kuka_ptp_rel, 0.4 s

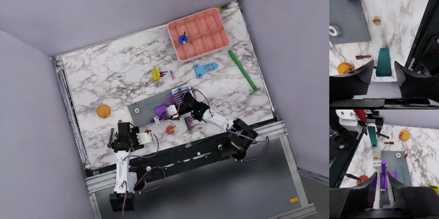R joints 36 101 50 24 -57 -27, 261 44 118, -9 96 -25, 99 10 4, 28. L joints -13 72 49 -63 15 76, 190 254 86, 0 -25 -97, -100 0 0, 59. Camera 228 49 1462, 5 -1 -100, -29 -96 0

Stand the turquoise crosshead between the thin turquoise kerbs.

R: GRIP(28.0)
L: PTP_REL {A1 0.02, A2 0.00, A3 -0.03, A4 0.03, A5 -0.01, A6 -0.05}
L: GRIP(18.5)
